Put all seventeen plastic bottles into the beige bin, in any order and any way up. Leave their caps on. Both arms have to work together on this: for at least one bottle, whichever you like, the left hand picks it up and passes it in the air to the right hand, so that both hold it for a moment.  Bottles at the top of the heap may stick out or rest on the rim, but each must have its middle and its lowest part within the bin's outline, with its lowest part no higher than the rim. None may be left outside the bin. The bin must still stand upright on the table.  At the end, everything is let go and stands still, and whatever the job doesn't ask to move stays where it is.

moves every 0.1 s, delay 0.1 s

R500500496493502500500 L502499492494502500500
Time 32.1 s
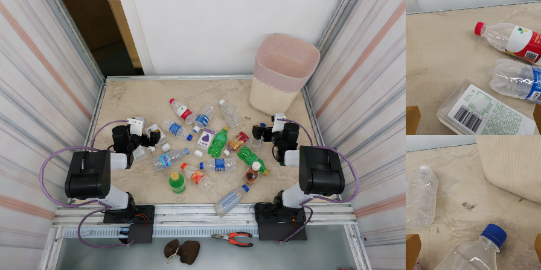C560 R566719394476544587597518518093 L433718387532539586595492468093

R500500491486503500500 L504498485488504500500
R496495492481506498500 L508492476485509501500
R491487498480509497500 L512484472487515503500
R484486499478510496500 L513486465487519506500
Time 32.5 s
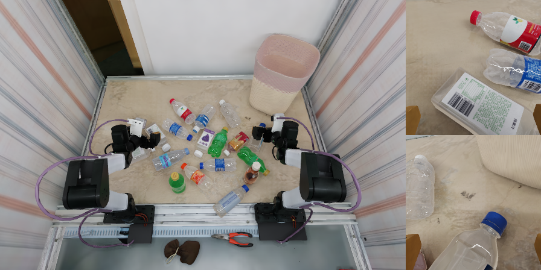C560 R564718393479555581597519512093 L435716382536548580593489465093

R482491495475511497500 L511492459485521508500
R482494492473513497500 L510494456485522510500
R483493491473513497500 L509493455485523511500
R482495491473514497500 L509493453486523512500
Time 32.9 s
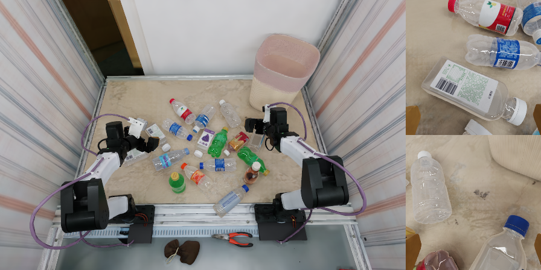C560 R556714394485569571598518504093 L436712374542559569588492453093

R482500489471514497500 L509492452487524512500
R481504486470514496500 L508492450487524512500
R480502484470513497500 L507491450487524511500
R479500483471513497500 L506491450487525511500
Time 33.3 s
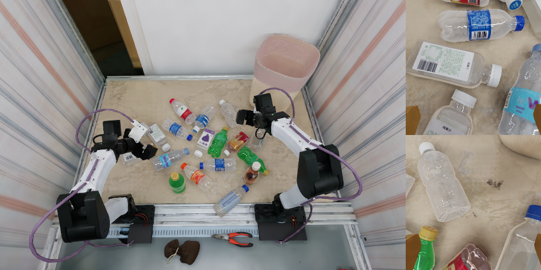C560 R547711395491583555598516491093 L437710364546572553578497437093

R479500481470513497500 L505492451487524512500
R479500480470513496500 L503492459491524514500
R480501478470514495500 L501492467495524515500
R480501476469514495500 L508504471496522512500
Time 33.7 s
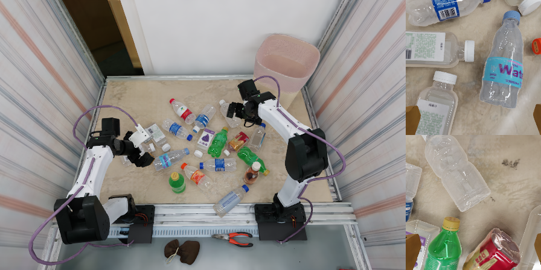C560 R536709395496595532597512477093 L438707353546582535561500421093

R480501474468513495500 L514516472495520508500
R479503478471513496500 L512516477495514505500
R481505480475511498500 L506513482495509503500
R483505481479510498500 L501505489497505502500
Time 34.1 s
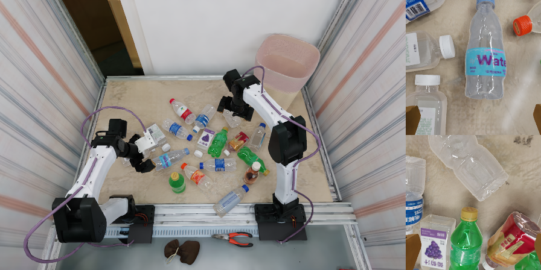C560 R528708397499599516594506466093 L442710349545585527550501413093

R489509481482508498500 L501503490497504501500
R494512483485506498500 L501503490497503501500
R497514483487504497500 L501503490496503501500
R498513485489503497500 L501503491496502501500
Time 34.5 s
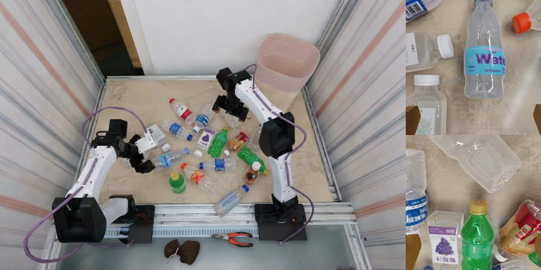C560 R524711396500600506591502460093 L442710349545585527548502412093

R497511488491502498500 L501503492497502500500
R496509489492502498500 L501502495
R496509490492502498500 L500501497
R496510490492501498500 L500501498
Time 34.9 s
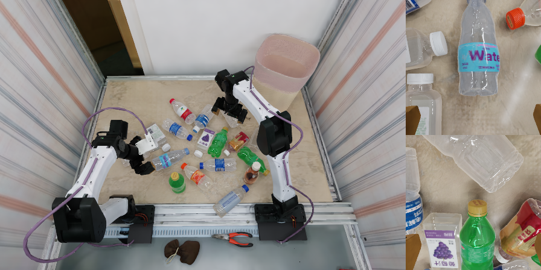C560 R524714396502600503591500458093 L442711347545586524546500411093

R498508488492501498500
R499506487492501498500
R499503487493501499500
R499503487493501499500
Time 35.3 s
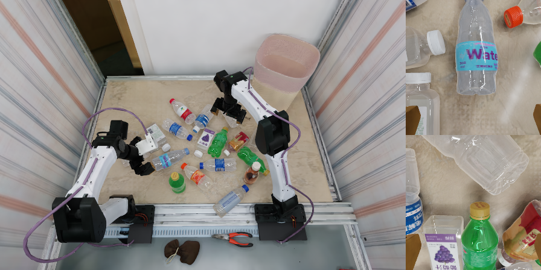C560 R523715397502600502590499457093 L442711346545586523546500411093

R499503487493500499500
R499503487493500499500
R500503488493500499500
R500502491495500499500
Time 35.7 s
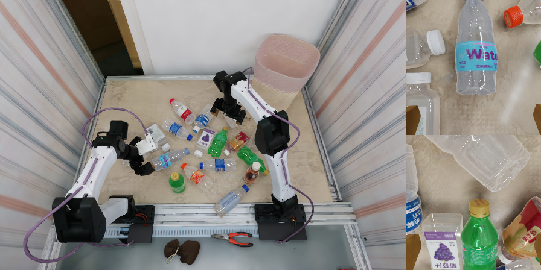C560 R523716395502600500590498457093 L442711346545586523546500411093

R501501494497500499500
R501500497
hold
hold
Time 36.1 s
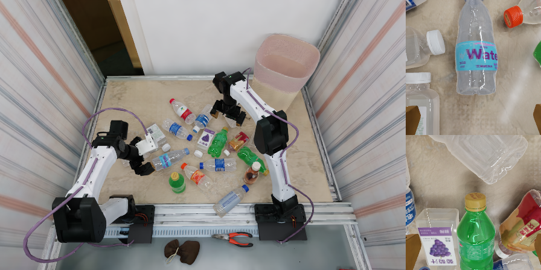C560 R523716393503600496590495457093 L442711346545586523546500411093

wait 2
R496512506503499501495 L505510510504500500495
R491526512506499503495 L508521520508499501495
R491526512506499503492 L507519521509499501492
R492528511506499503492 L508518522508498500495
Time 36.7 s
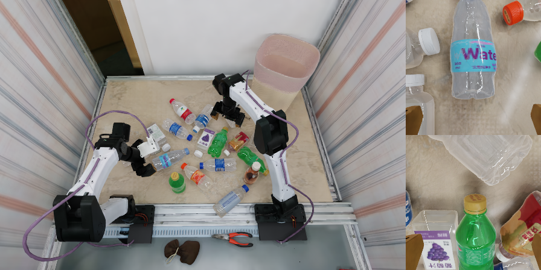C560 R522722393504600495590494458086 L444717346546586522544499410087

R493526511507499503492 L507518522508497501500
R495530508505499502492 L508522518505497501500
R495528507505499502492 L508523516504497501500
R495523510506499503492 L505518518505496501500
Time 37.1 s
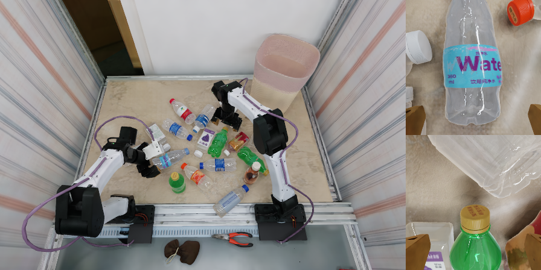C560 R522729392503600495591495458075 L446724347547586522544499410085

R496523508505499502492 L504516518505496501500
R498522505503499501492 L503515513504496502500
R499521503502499501492 L502515509502497503500
R500517502501499500492 L500509508502497503495
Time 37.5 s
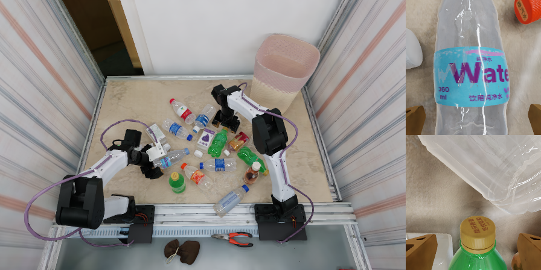C560 R522734393503600496591496458063 L448730347547585521544498410085

R500514502501499500492 L499504510503497503495
R499510504502499501492 L498501511504497503492
R499508504502499501492 L498501510503497503492
R499508504502499501492 L497501509503497503492
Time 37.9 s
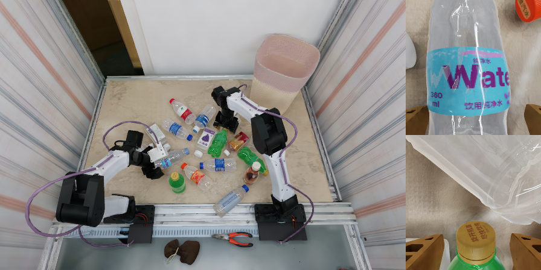C560 R522736392503600495591495458051 L449731347547586521544498410076

R499508503502499501492 L497501509503497503492
R499507503502499501492 L498500508503498502492
R500504503501500500492 L499500506502498501492
R499501503501500500492 L499500503501499501492
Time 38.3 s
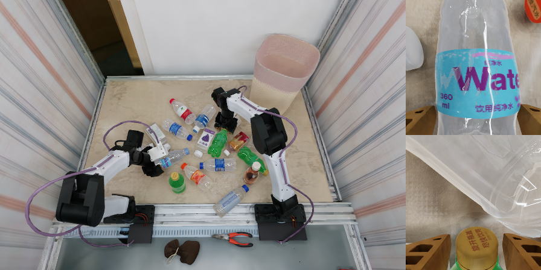C560 R522738393503600496591496458039 L448732349545586524546500411064

R500500502501500500492 L499500501500500500492
R500499501501500500492 L500500500500500500492
R500499501501500500492 L500500500500500500492
R501499500500500500492 L500500500500500500495
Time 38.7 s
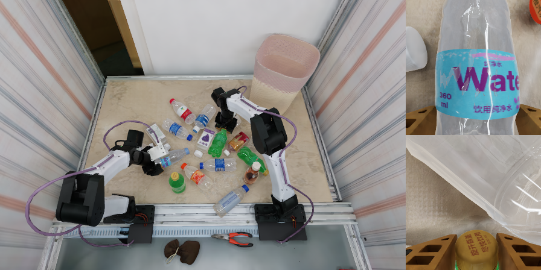C560 R521738393502600497591497458029 L448732350545586525547501412061

R500499500500500500495 L500500500500500500506
R500499500500500500495
R500499500500500500506
hold
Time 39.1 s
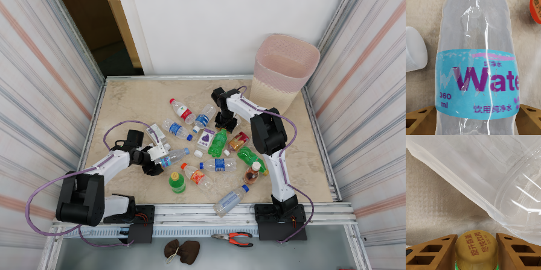C560 R521738393502600497591497458029 L448732350545586525547501412061

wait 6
R505486493497500498500 L500493492496500500500
R509473487495500496500 L499485485492500500500
R512456492499500496500 L506471494496501497500
R514442500505500496500 L512458506502501494500
R520427507513501497500 L524449518508501488500
R526413512520502497500 L533447522511501483500
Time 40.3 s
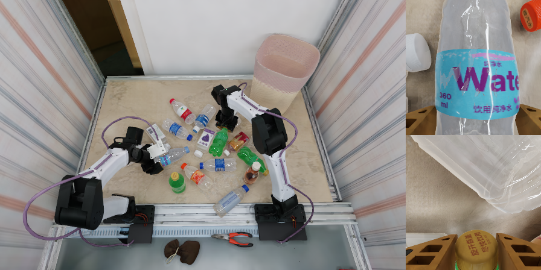C560 R523732392504600496591495458029 L449725351545586525547501412061

R522427509517501498500 L528460513507501485500
R525436509516502498500 L524469508504500487500
R526447508514502497500 L522471510504499489500
R529448507514503496500 L523469512505499489500
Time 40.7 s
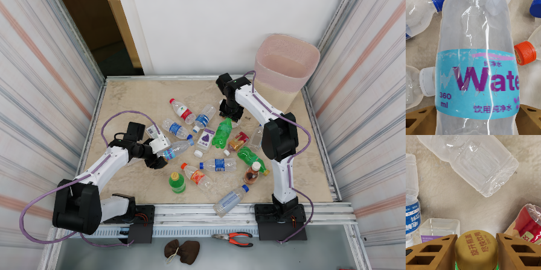C560 R526714396503599512590503457029 L455719353552581528547500412061

R525453505512502497500 L520470513506500490500
R525449507513502498500 L515474511506500491500
R526447510514502498500 L511477509506501493500
R529441513517502498500 L510479508506501493500
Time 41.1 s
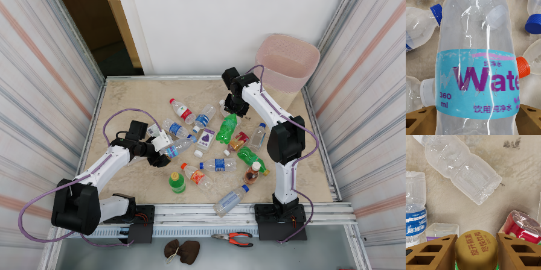C560 R531705399504598520590506456029 L458716354554579529549498413061

R525447511515502498500 L510479508506502494500
R525445511516502499500 L510479508506502494500
R525444513517502499500 L508481507505502495500
R528441515518502499500 L505488504504502496500
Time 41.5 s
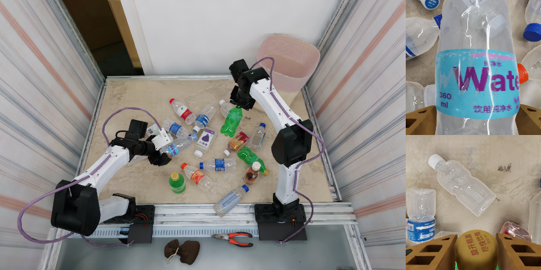C560 R536695403504595531589511456029 L459713356557576531549499413061

R525446513517502499500 L503495501
R524443512518502499500
R525441511519502499500
R526436515521502500500 L499502500
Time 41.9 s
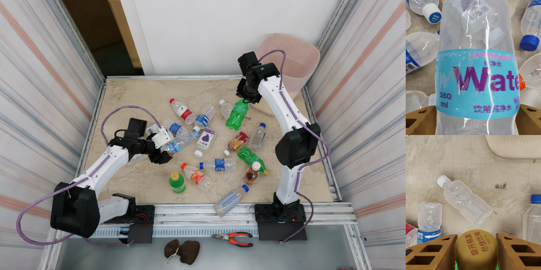C560 R542685407504592539589515456029 L461711356560574532548500412061

R524441513519502500500 L498502500
R524439514521503500500 L498502500
R524438515522502499500 L499502500
R527433517524503499500 L499502500
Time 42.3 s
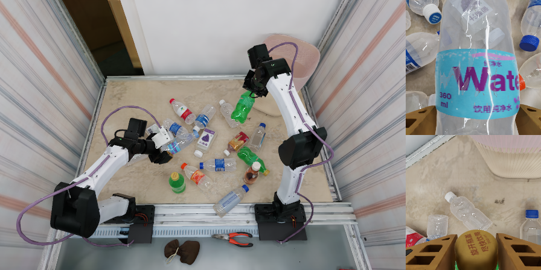C560 R547676410504588548588520457029 L461711357560574532548500412061

R524436516523503500500 L499502500
R524433516524503500500 L499502500
R524433515524502500500 L499502500
R524432516524502500500 L499502499
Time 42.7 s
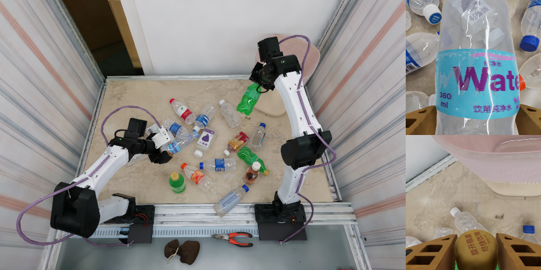C560 R553666414504582557587525458029 L461710357560574532548500412061

R523435514523502500500 L499502499
R519441511521502500500 L499502499
R516450509518501499500 L499502499
R515454507516501499500 L499502499
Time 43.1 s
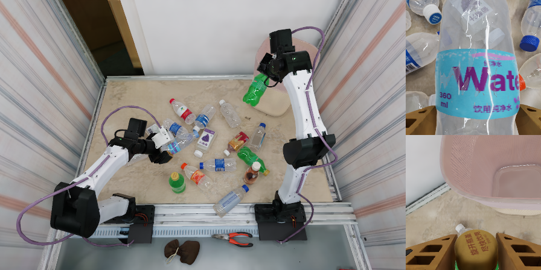C560 R559656418506575566587529460029 L461710357560574532548500412061

R514456506516502499500 L499502499
R513460506515502500500
R511464506513502500500
R512463506514502500500
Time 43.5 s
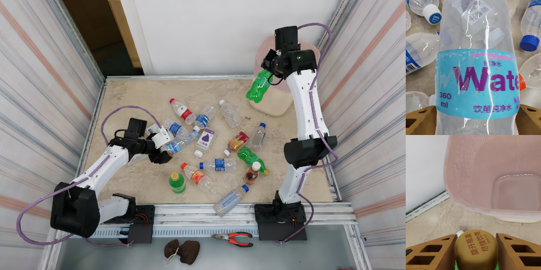C560 R561652419507572569587530460029 L461710357560574532547500412061

R512462506514501500500 L500502499
R511468505512501499500 L500502499
R508468505512501500500
R505469505512501500500
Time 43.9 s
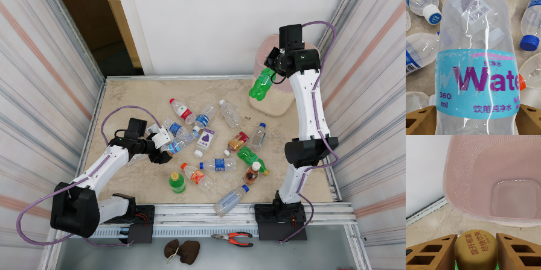C560 R564649420508570571587530460029 L461710357560574532547500412061

R504471504511501500500
R504473504510501500500
R504472504511501500500
R504474504510501500500
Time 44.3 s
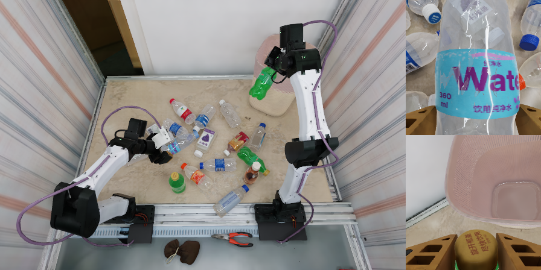C560 R564648420508569572587531461029 L461711356560574532547500412061

R504478504509501500500
R504481502507501500500
R504485501506501500500
R503489499504501500500
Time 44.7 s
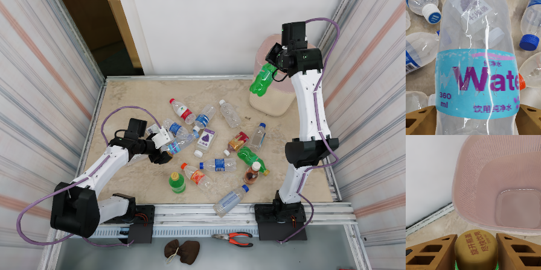C560 R564644421508565576587533463029 L461711356560574532547500412061

R502493498
R502496497
R501499497
R501500498
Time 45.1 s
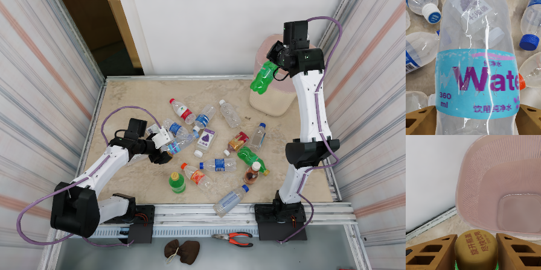C560 R565641421508562578586535463029 L461711356560574532547500412061

R500502499
R500504500
R500505500
R500505500
R500505500
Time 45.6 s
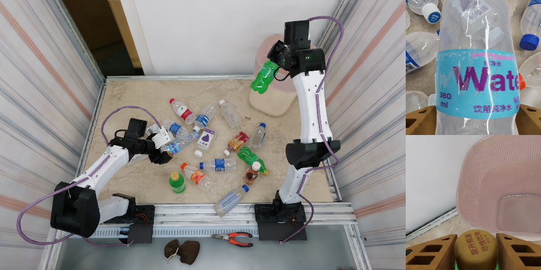C560 R565641421508562578586535463029 L461711356560574532547500412061

R500503500
hold
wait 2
R506487508506499500500 L512489510505500495500
R513472516512499501500 L524478521510500490500
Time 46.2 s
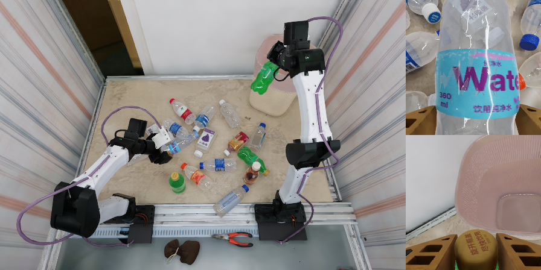C560 R565641421509562578586535463029 L461711357560574532547500412061

R519461520516499500500 L532472526512499487500
R519454523519498500500 L536468526512499485500
R513463525516496499500 L533468523510499485500
R518471534516496498500 L541461526511499481500
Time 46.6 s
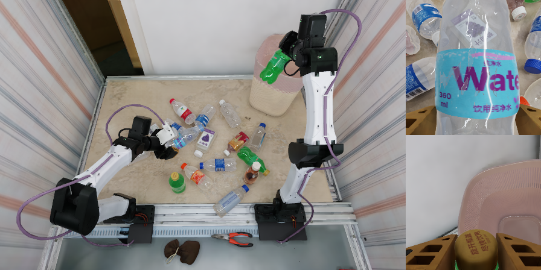C560 R574627423513548587585540466029 L468707362565566538548503413061

R525472541517497496500 L550453530513500477500
R529484545514498495500 L553448531514500476500
R526494545512498494500 L549445531515500476500
R521506544508498493500 L546441531516499477500
